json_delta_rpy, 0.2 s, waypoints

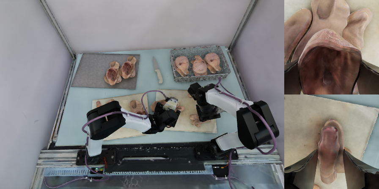R 188 -271 51, 3 -41 -91, -100 -4 -2, 43. L 220 -83 28, 74 -38 -56, -47 -88 -3, 76. Camera -200 16 931, 53 4 -85, -2 -100 -6

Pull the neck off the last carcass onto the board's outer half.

{"right": {"position": {"x": -3.6, "y": -2.1, "z": -0.2}, "rotation": {"roll": -0.5, "pitch": 0.9, "yaw": 0.3}}, "left": {"position": {"x": -6.6, "y": 14.4, "z": -17.3}, "rotation": {"roll": 4.0, "pitch": 2.0, "yaw": -0.3}, "grip": 0.65}}
